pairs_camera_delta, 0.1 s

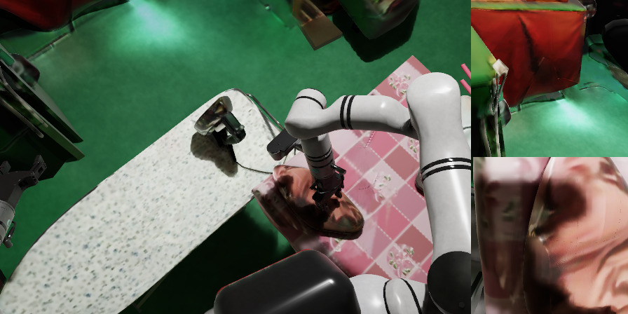R 235 104 936, 33 59 74, 70 -68 23, 43. L -442 18 791, -13 -58 80, 98 -18 2, 64. Camera 1038, 0 -32 -95

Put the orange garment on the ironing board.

R: position x=-4 y=+4 z=+3 rotation rx=-0.5 ry=+0.5 rz=-0.5 grip=-1
